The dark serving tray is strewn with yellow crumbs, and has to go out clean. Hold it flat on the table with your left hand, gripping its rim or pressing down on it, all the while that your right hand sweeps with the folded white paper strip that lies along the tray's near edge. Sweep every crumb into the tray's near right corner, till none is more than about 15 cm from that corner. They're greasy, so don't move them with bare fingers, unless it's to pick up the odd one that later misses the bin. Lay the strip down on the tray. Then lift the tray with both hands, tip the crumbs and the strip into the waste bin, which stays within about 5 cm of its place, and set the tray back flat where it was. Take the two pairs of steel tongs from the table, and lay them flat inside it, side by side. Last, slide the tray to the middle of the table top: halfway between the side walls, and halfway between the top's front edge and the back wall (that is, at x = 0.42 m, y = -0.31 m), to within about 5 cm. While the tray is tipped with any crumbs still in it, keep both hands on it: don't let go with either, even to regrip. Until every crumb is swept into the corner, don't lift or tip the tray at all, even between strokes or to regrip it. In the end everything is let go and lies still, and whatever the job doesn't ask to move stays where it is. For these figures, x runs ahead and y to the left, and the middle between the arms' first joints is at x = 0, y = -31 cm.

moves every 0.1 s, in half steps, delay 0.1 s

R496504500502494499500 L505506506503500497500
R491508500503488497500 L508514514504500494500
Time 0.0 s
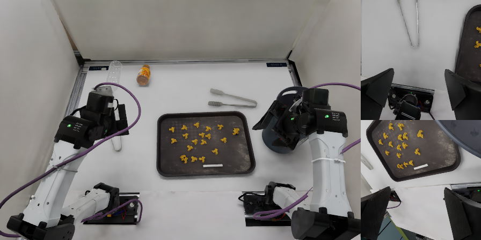C559 R565675342469584546578550462086 L434671349486579560598504518086

R482518499506474493494 L515522524508500488494
R474526501508460490494 L523522531511500482494
R468532501514450487491 L530526543518500477489
R467532504516444486495 L536530552522500470493
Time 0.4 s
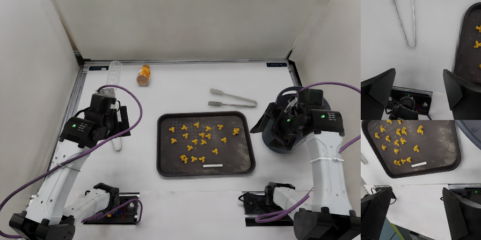C559 R562679341466584541584548473080 L436678351490579560599499517079

R468534508518444485492 L542532560525500467489
R468532508518442485495 L545530565528500465493
R467532510518442487492 L547526571530502465489
R467534508518442487495 L549522574532502464493
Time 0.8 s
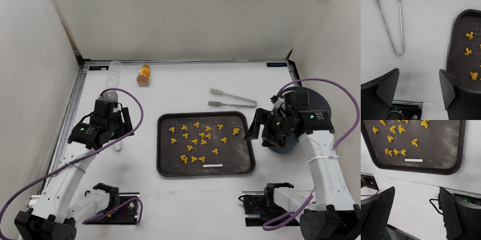C559 R558684340460585536590543499071 L440688357499577564597486518067

R467534508518442487493 L549518574531502462489
R466534507518442487500 L550516576533502461493
R465532509518442487492 L549518574531502462490
R467534508518442487495 L549520574530502465494
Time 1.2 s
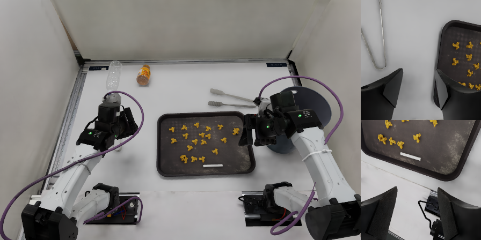C559 R553689339456585529589537526062 L445696364510570570594470516055

R467534510518442487492 L548514573530502465490
R469536509518442487495 L546510573531502466493
R469536509518442487492 L543506571531500466491
R468538508519442485495 L542502569532500468495
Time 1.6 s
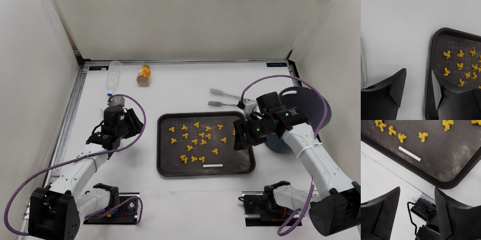C559 R548694339454586521580531551053 L450705371518564575589457514043

R470540507519444485493 L540500563530500469493
R469542505520444486495 L538498560529502472495
R474544505518444487493 L539498553528502474494
R473546503518444487495 L539500548525502478500
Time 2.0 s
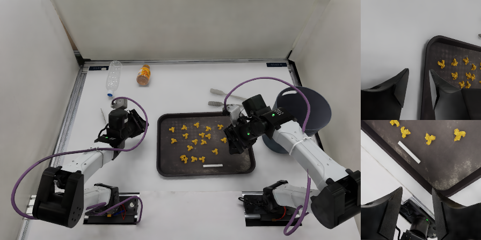C559 R544700339455588513565523573045 L454712377524557578584447513035

R473548503518442487493 L537500538523502483500
R474552501518442487495 L536498532522502486500
R475556498518442487493 L536498526519504489500
R477560497518442487495 L532502523518502492500
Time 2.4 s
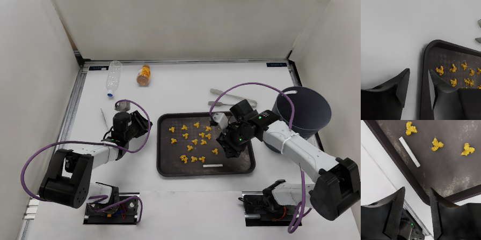C559 R540708338458590506544515588037 L458717380527553580581442511034

R478562495518442487493 L527504521515500493500
R480560496517446490500 L525504517515500495500
R485546500515458493500 L518496516514498496500
R487540501514464496500 L514492516514498496500
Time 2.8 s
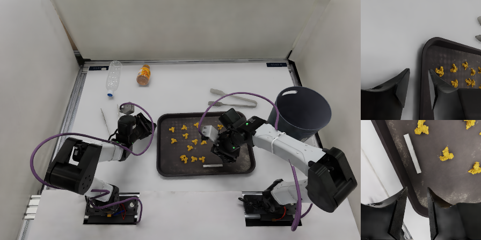C559 R538717336462593500521509597030 L461722381529551581580441509034

R488532503514468496500 L512488517512498497500
R488532499511470495500 L511490515512498497500
R490530498509474496500 L509492511508500499500
R493526499509478496500 L509492509508500499500
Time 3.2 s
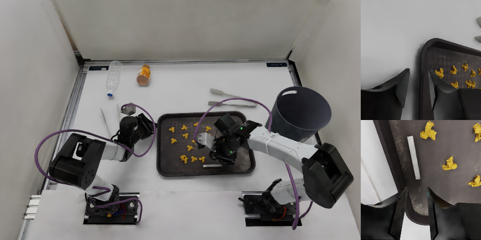C559 R537721336464593499508505600030 L462722381529550582580440508034

R496520500507484497500 L506490508508500499500
R495518498505484498494 L509492509508498499500
R495520498505484496494 L510496507505498498500
R496524495505482496500 L510498508505500498500
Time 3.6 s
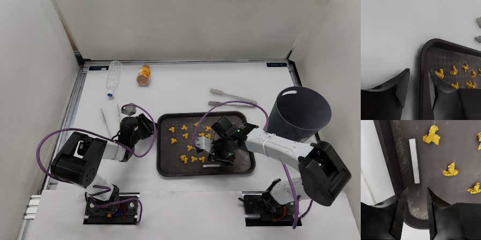C559 R536723336465594499502502600025 L463723382529549582580440508034

R498520495505484496500 L508496507505500498500
R499514498503488497500 L506492508508500499500
R500508500504492498500 L506490508508500499500
R500506500502494499500 L506488508508500499500
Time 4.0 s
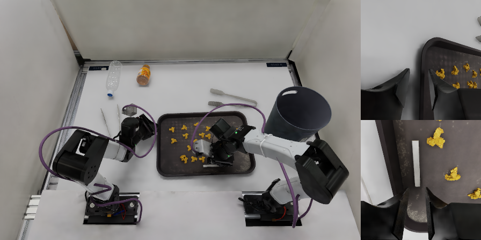C559 R536725335466594498498502600025 L463724382529549582579440508034

R500504500 L506488508506500499500
R501504497 L505490506
R501504497 L505490506
R501504497 L502492505
